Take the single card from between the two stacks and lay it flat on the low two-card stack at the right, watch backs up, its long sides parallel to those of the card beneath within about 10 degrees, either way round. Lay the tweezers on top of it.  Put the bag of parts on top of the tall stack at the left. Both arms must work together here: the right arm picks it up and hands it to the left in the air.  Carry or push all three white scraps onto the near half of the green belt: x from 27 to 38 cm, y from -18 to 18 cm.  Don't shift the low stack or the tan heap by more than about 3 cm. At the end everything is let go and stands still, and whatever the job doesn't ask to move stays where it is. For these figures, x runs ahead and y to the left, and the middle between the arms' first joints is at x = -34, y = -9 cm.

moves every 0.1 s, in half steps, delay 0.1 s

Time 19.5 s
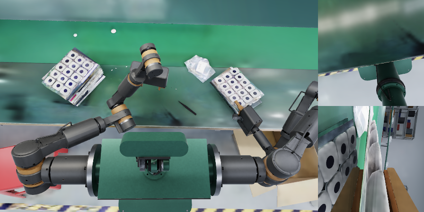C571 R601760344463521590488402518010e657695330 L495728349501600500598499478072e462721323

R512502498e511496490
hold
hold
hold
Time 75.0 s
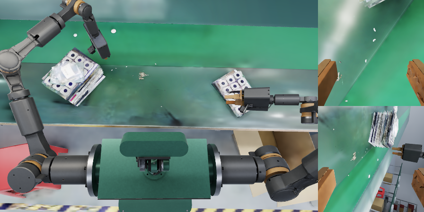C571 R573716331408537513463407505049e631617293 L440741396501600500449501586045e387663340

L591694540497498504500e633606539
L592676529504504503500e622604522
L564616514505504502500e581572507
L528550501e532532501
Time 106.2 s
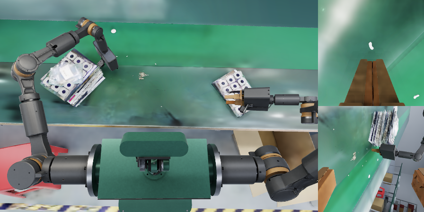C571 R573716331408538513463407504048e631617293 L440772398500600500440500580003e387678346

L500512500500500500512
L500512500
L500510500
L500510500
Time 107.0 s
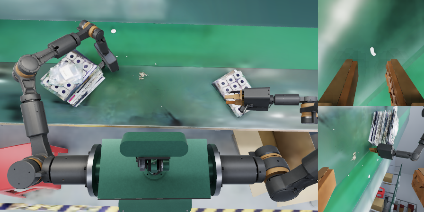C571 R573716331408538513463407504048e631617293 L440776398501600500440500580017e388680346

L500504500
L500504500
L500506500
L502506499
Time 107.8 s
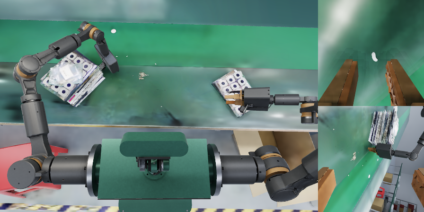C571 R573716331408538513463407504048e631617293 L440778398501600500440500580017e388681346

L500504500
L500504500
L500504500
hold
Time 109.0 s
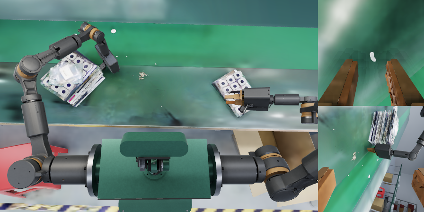C571 R573716331408538513463407504048e631617293 L441780398501600501440500580017e388682346

hold
L500500500
L501498502
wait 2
L499502498
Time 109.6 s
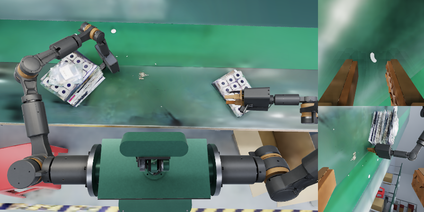C571 R573716331408538513463407504048e631617293 L441780398501600500440500580017e388682346

L499502498500500500482
L500500500500500500482
L500500500500500500491
hold
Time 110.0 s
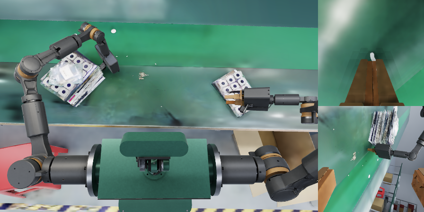C571 R573716331408538513463407504048e631617293 L441780398501600501440500580000e388681346

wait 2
L500470500
L500440500
L501460502
L501486502
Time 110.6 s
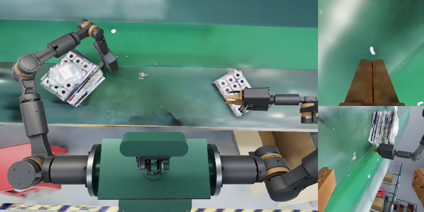C571 R573716331408538513463407504048e631617293 L440774398500600500440500580000e388679346

hold
hold
hold
L501506502500500500518
L500512500500500500518
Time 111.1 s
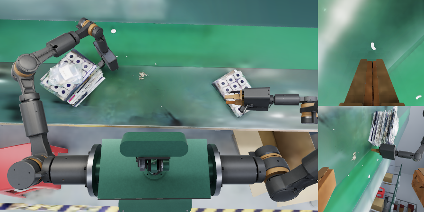C571 R573716331408538513463407504048e631617293 L440773398500600500440500580003e388678346

L500512500500500500512
L500510500
L500510500
L500508500
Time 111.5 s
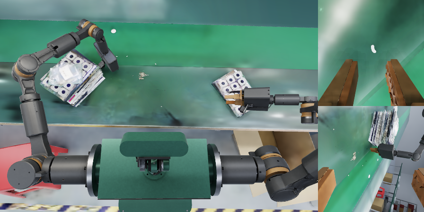C571 R573716331408538513463407504048e631617293 L440775398501600500440500580017e388679346

L500508500
L500508500
L500506500
L500504500
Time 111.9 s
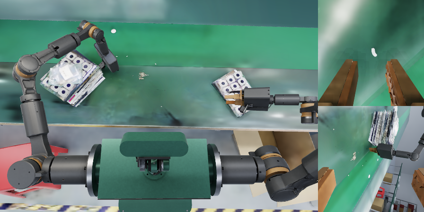C571 R573716331408538513463407504048e631617293 L440777398501600500440500580017e388680346

L500506500
L500506500
L500504500
L500504500
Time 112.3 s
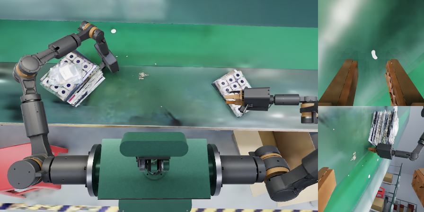C571 R573716331408538513463407504048e631617293 L440778398501600500440500580017e388681346

L500504500
L500506500
L500506500
L500504500
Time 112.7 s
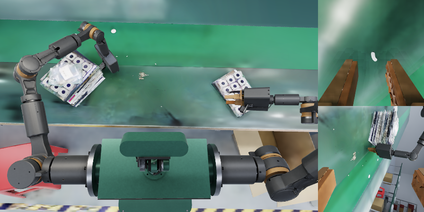C571 R573716331408538513463407504048e631617293 L440779398501600500440500580017e388681346

L500504500
L500504500
hold
hold
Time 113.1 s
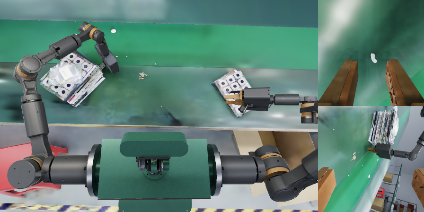C571 R573716331408538513463407504048e631617293 L440779398501600500440500580017e388681346

hold
hold
hold
L500502500
L500504500
L500500500
L500500500
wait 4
L500502500500500500482
L500502500500500500482
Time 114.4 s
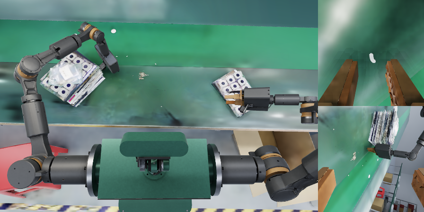C571 R573716331408538513463407504048e631617293 L440780398501600500439500580013e388682346

L500500500500500500491
hold
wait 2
L500470500
L500438500
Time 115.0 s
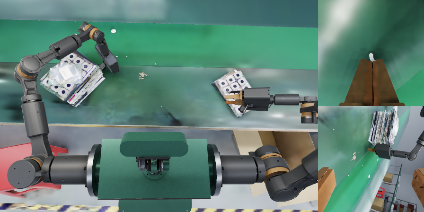C571 R573716331408538513463407504048e631617293 L440779398501600500440500580000e388681346

L501460502
L499490503
hold
hold
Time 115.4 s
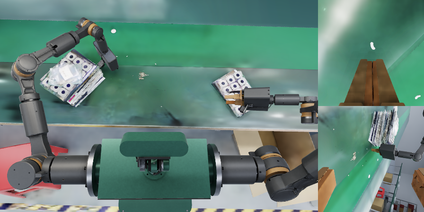C571 R573716331408538513463407504048e631617293 L440773398501600500440500580000e388678346

hold
hold
L509498509500504500518
L516500518500510500518
L518500522500512500512
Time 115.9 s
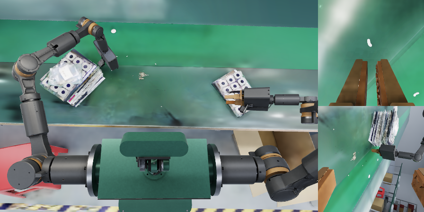C571 R573716331408538513463407504048e631617293 L441772400500600501442500581011e389678346

L517502520500512500500
L519502519500510500500
L519500519500510500500
L515500515500508500500
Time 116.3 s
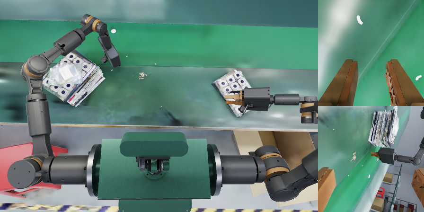C571 R573716331408538513463407504048e631617293 L444772404500600500449500586017e395681347

L505502506500546500500
L502502499500588500500
L502500499500594500500
L500500500500594500500
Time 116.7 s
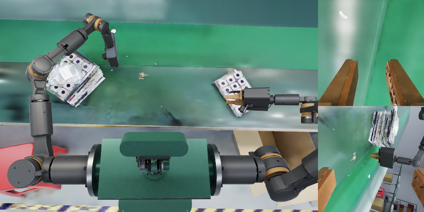C571 R573716331408538513463407504048e631617293 L446773405501600500493500600017e397684348

L500500500500596500500
L502500499500594500500
L502502499500594500500
L500502500500594500500
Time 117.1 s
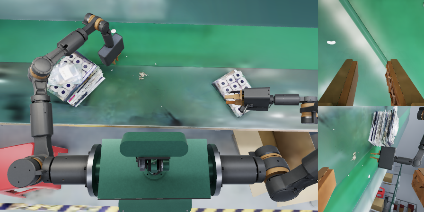C571 R573716331408538513463407504048e631617293 L446773405501600500564500577017e396686348

L500500500500594500500
L500500500500596500500
L500500500500596500500
L500500500498594501500
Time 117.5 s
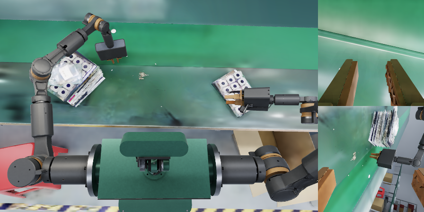C571 R573716331408538513463407504048e631617293 L446773405501600500599500512017e396688348

L496506493498554501500
L492512489500512500500
L489512488500506500500
L490510489500506500500
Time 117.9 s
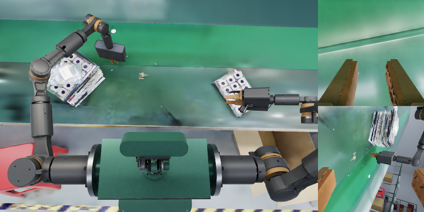C571 R573716331408538513463407504048e631617293 L445774404500600499597500478017e394689348

L493508490500504500500
L493508490500504500500e481516499
L492508493499504498500e481520499
L494508492499504498500
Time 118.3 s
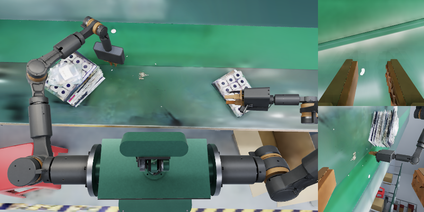C571 R573716331408538513463407504048e631617293 L443776402500600500597500474017e390690347

L495506494
L497506495500502500500
L495506496
L495504494500502500500
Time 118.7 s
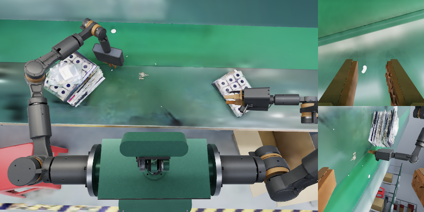C571 R573716331408538513463407504048e631617293 L442777400500600499596500472017e388691347

L495504496
L496504497500502500500e493516499
L498502496e493518499
L500502496500502500500
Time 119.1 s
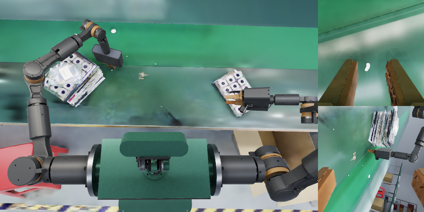C571 R573716331408538513463407504048e631617293 L441778400500600499595500470017e387693347

L498504496
L498504496500502500500
L498502496
L498502496
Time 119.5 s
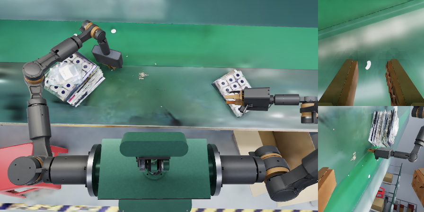C571 R573716331408538513463407504048e631617293 L441779399500600499595500469017e386694347

L496504497500502500500
L496502497
L498502496e493514499
L498502496500502500500e493516499
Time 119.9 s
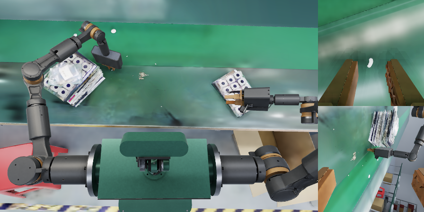C571 R573716331408538513463407504048e631617293 L440779398500600499595500468017e385694346

L498506496
hold
hold
hold
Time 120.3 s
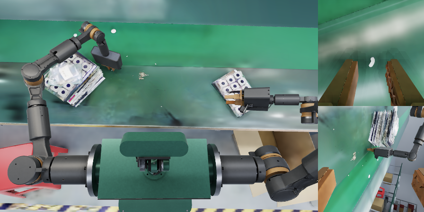C571 R573716331408538513463407504048e631617293 L440780398500600499594500467017e384696346

hold
L500502500
L500504500
L499504498
L499504498
L500504500
hold
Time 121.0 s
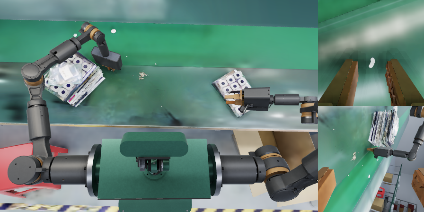C571 R573716331408538513463407504048e631617293 L440781398500600499594500467017e384696346

L502504499
L502504499
L500506500e497516499
L500506500e497518499
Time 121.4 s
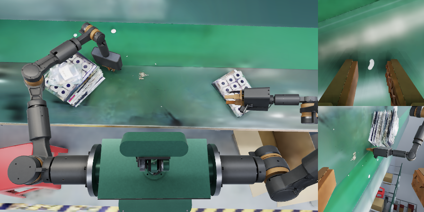C571 R573716331408538513463407504048e631617293 L439781398500600499594500467017e384697346

L503504501
L500504500
L500500500
L500500500
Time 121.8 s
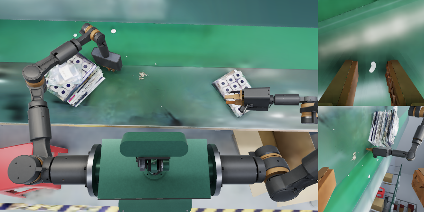C571 R573716331408538513463407504048e631617293 L439782398500600499594500467017e384699346

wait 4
L500502500500500500482
L500500500500500500482
L500500500500500500491
L498500501
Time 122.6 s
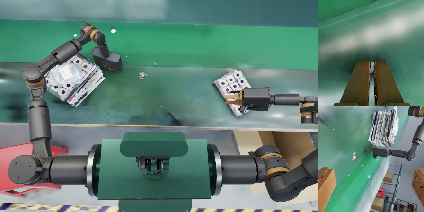C571 R573716331408538513463407504048e631617293 L440782398500600499594499467002e384699346

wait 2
L500470500
L500440500
L501460502
L501488502
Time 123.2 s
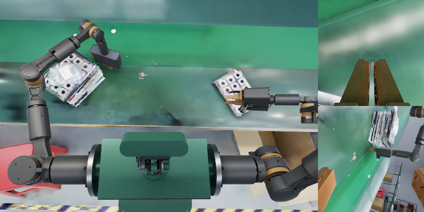C571 R573716331408538513463407504048e631617293 L439776398500600499594500467002e383696346

hold
hold
L518510531507500496498e517508502
L555530596527500491498e554524508
L578538633539500489498e579536508
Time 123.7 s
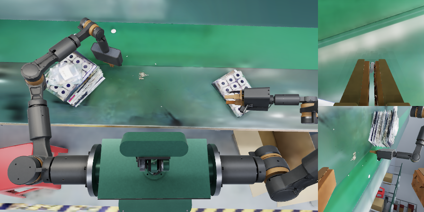C571 R573716331408538513463407504048e631617293 L443776404503600506595499467002e386696346

L561526604529500491498e568530505
L528512540512502496498e532514501
L505504506
hold
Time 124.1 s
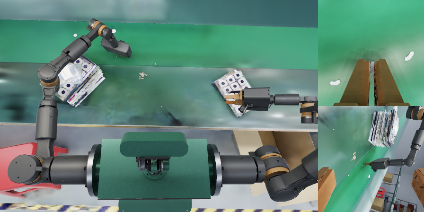C571 R573716331408538513463407504048e631617293 L453781421507597523594501467002e396701348

hold
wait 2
L500500500500500500516
L500498500500500500516
L500500500500500500510
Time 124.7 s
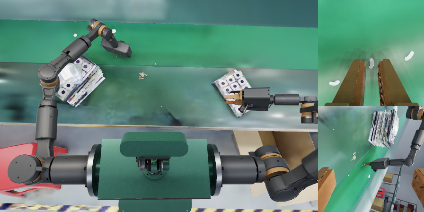C571 R573716331408538513463407504048e631617293 L453781421507597523594501467012e396701348

hold
hold
hold
L502454486500500500520
L500408470500500500520
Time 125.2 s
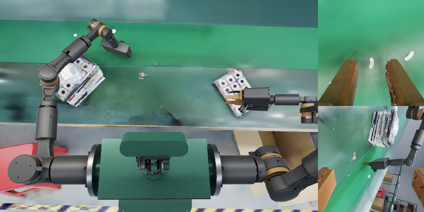C571 R573716331408538513463407504048e631617293 L453779420507597522594501467022e396699347

L500386473503500501531
L500390473501500502521
L500392473500500500525
L500390473502500499514
